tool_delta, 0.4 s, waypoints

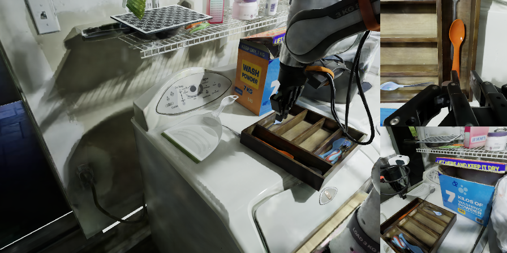R 273 407 624, 0 100 2, -77 1 -64, 22. Camera 557, 0 58 81, 100 0 0

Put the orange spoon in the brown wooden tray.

R496499499499502500499
